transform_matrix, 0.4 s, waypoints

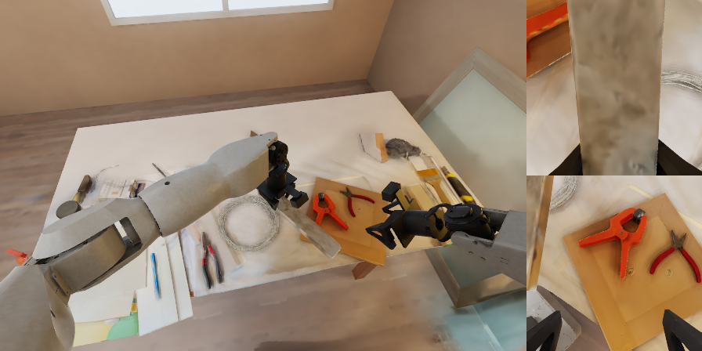R 473 -246 198, 47 42 -78, 68 -73 2, 80. L 575 9 129, -13 -12 -98, -66 75 0, 45. Base. Head 0 53. Camera 159 63 816, 60 -1 -80, -2 -100 0
right matrix: 0.561 0.684 0.467 0.473 0.542 -0.730 0.417 -0.246 0.626 0.019 -0.780 0.198; gripper: 0.080
left matrix: -0.739 -0.661 -0.133 0.575 -0.649 0.750 -0.123 0.009 0.181 -0.005 -0.983 0.129; gripper: 0.045
base: 0.000 0.000 0.000
head: 0.000 0.921

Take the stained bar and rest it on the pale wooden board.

right matrix: 0.562 0.666 0.490 0.458 0.517 -0.745 0.421 -0.143 0.646 0.016 -0.763 0.198; gripper: 0.081
left matrix: -0.736 -0.662 -0.140 0.576 -0.654 0.749 -0.107 0.017 0.176 0.013 -0.984 0.126; gripper: 0.000
base: 0.000 0.000 -0.003
